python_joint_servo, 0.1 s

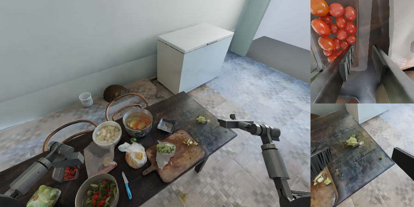R joints 108 -69 -71 -76 12 52 -9, 712 -500 265, 73 1 -68, 1 -100 -1, 96. L joints 79 72 -82 -68 -13 80 -29, 459 542 72, 1 -1 -100, 17 -98 1, 28. Torso joints 340. Base. Camera 61 -1 1090, 71 0 -71, 0 -100 0
right.servo_j([1.882, -1.208, -1.239, -1.326, 0.216, 0.916, -0.154])
right.gripper.move(0.096)
left.servo_j([1.376, 1.256, -1.428, -1.195, -0.224, 1.389, -0.511])
left.gripper.move(0.028)
torso.move(0.340)
base.move(0.000, 0.000, 0.000)

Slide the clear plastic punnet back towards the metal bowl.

left.servo_j([1.368, 1.264, -1.419, -1.141, -0.214, 1.343, -0.505])
base.move(0.000, 0.000, -0.001)
